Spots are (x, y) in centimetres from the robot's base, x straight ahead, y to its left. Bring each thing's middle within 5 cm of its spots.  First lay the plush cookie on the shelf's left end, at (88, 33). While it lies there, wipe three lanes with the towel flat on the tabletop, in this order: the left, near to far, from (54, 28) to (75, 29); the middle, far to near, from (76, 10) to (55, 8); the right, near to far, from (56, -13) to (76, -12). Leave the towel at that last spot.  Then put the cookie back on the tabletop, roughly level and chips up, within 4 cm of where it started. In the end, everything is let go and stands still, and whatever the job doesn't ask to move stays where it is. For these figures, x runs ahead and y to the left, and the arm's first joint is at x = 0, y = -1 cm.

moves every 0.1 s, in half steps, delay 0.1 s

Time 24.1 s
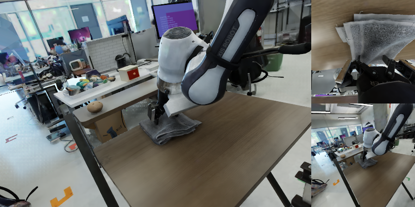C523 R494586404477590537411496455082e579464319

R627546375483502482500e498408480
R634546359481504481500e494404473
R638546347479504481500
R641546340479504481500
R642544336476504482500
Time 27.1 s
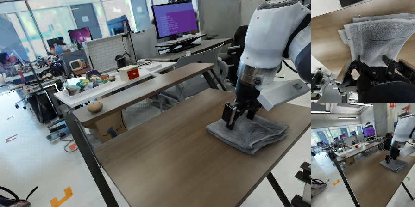C523 R554586380487596524410498457082e594433319

R624542553492496491500
R604542549492496491500
R584542544494494492500
R547542543494494492500
R517542544494494492500
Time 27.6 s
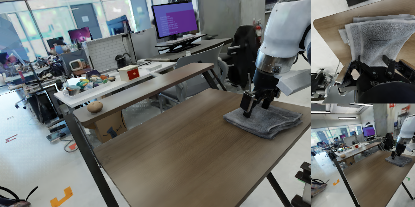C523 R571586391487596523410498457082e611435326

R483542553497494495500
R457540566501496496500
R436540580504496499500
R423540588506496502500
R415540594508496502500
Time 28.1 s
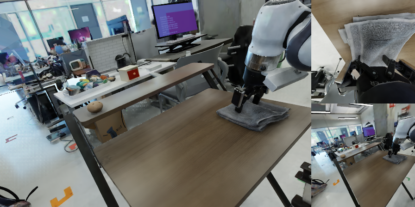C523 R566586403487596525410499457082e613440329

R412540597508496502500e465600522
R411542599508496502500
R409542599508496501500
R415542592508496501500
R421542588508496501500
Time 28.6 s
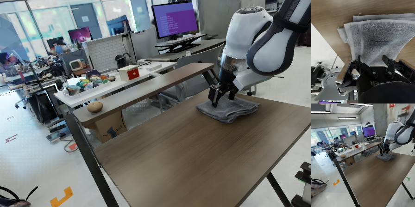C523 R549586420484594531410499457082e609452332

R439544571506496500500
R452544556
R472544533
R486544517
R497544503
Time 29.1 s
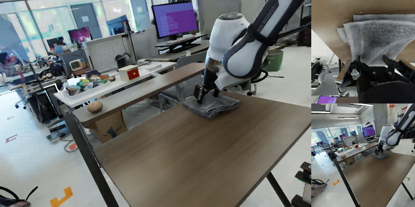C523 R539586432482592536410499456082e605463333

R502544494
R506544489497498497500
R506544487496496494500
R506544487496496494500
R506542487496496494500
R505528485496498494507
R506514483496498494507
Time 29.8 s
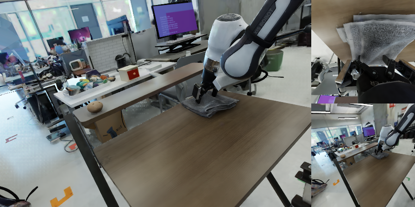C523 R538586434481591536410499456083e605465333

R506482481496498494506
R508448482496498494500
R495408469497494497500
R486374453497492497500
R460364424499486497500
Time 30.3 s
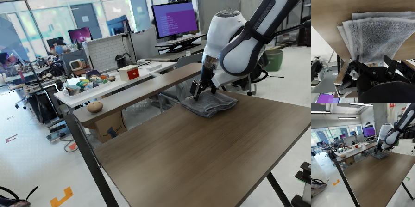C523 R536581434480591537411498455089e604461332

R439370396501482498500
R421390373503476499500
R412406362504474499500
R409418361506472500500
R409420365507474498500
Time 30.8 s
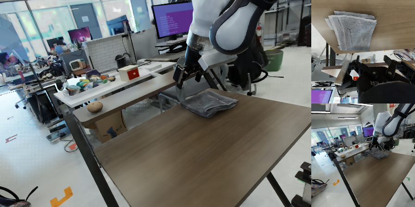C523 R517560419472589536417496445089e601443327

R411420372509474499500
R409418378511474499500
R404422387510474501500
R399426396510474501500
R391436410510476501500e455466450
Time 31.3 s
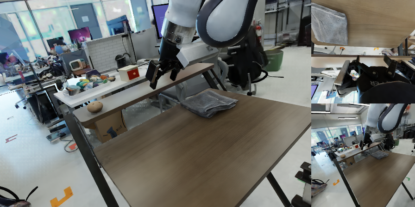C523 R494547397462586535427495431089e594433318

R383446420510476501500e449484456
R375458438511478499500
R367466457513478500500
R368480478511482499500
R366496492511484499500
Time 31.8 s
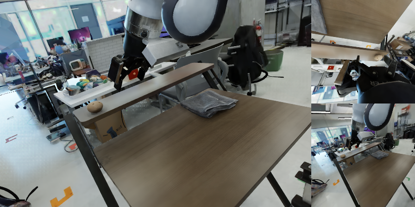C523 R469537382454583533437496422089e585433312

R381508503509486499500
R393514512507488498500
R421516516505490497500
R443512519505494497500
R467510519505496497500
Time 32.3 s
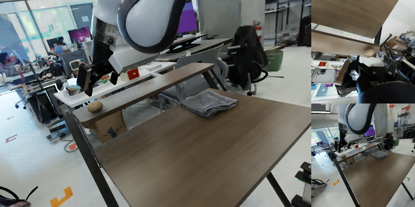C523 R450537379451581532443498418089e577443311

R480506515503496497500
R491504510504496495500
R494502506504496495500
R496502505504496495500
R497502503502496494500
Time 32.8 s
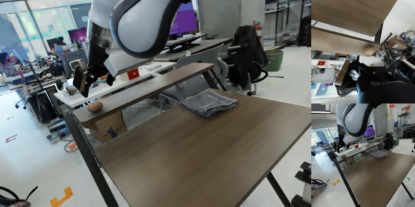C523 R447538381450580532443498418089e575448311

R497504501
R497502501
hold
hold
hold
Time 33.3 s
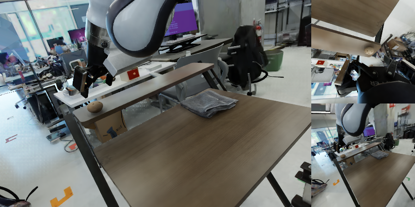C523 R447538381451581532445500417089e574449311

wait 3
R494510504
R486522510
R472540520
R460556527
R455560529
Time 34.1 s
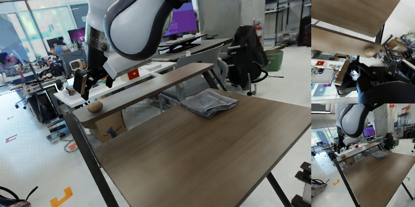C523 R446541382452582532445500417089e573453311

R455556529
R459548529
R464540528
R471528524
R476518522505502504500
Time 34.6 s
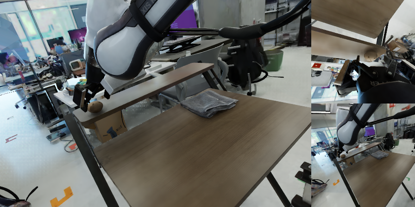C523 R440551385452582531445499416089e569470309

R482508515505502504500
R488500511
R491496508
R494494506
R494496504502500501460
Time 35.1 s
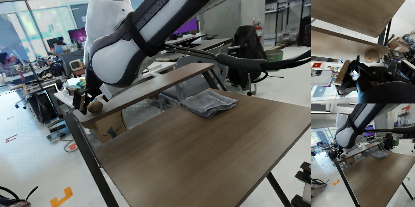C523 R438553387452581532444500417089e567479306

R496498501500500500460
R496500499500500500460
R499502497499500502460
R500500500500500500460
R502500501500500500460
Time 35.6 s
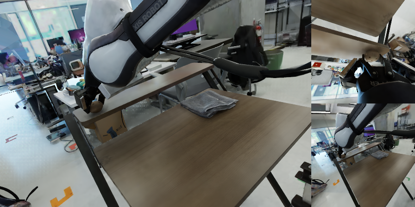C523 R437552388452581533444500417051e566481305

R500498500500500500460
R500500500500500500460
R500500500500500500460
R500500500500500500460
R503486499
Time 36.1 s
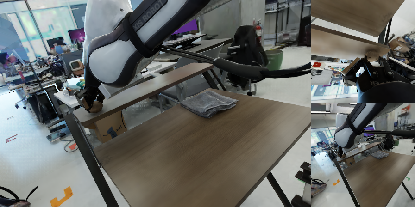C523 R437552388451581533444500417041e566480305

R505474497
R521452486
R540436473
R583444458
R590462462498504493490
R634496438495504488490
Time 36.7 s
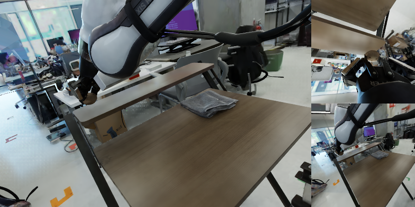C523 R436541387447577535445499417041e568469308

R670542423490512484490
R698546428491520489490
R725558447489534488490
R739560464487544487490
R737550483489550490490
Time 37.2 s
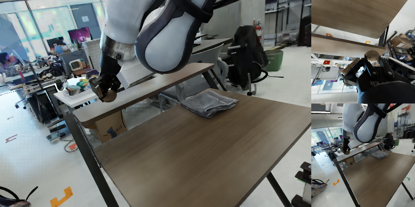C523 R457545383452578539437500422041e573445308

R724530497489554494490
R711522504490556497490
R704522506492558499490
R698526506491558501490
R695528507491558503490
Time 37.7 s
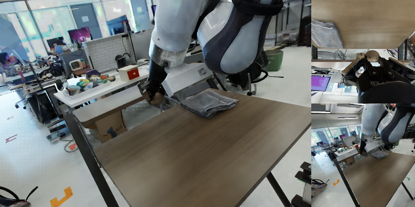C523 R492555387469581550416502445041e569434297

R691532507492558504490
R690534511492558504490
R687538514494558504490
R684542518494556504490
R683544520494556504490
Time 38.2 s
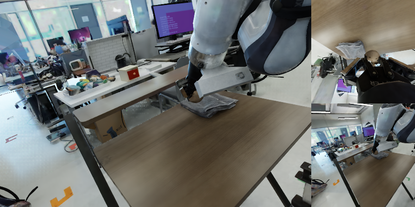C523 R524561392488582555403502476041e566433290

R683544520496556505490
R677542520496556505490
R672542520496554505490
R652544518496548505490
R636546515496544505490
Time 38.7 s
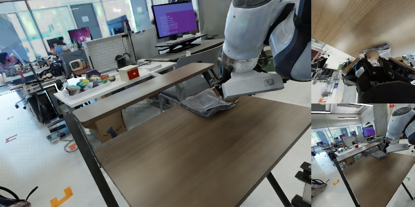C523 R554570398506583555400502507041e564438292

R598554509498532506490
R567564501498524506490
R535564495498516506490
R516560495498510506490
R509546499500508506490
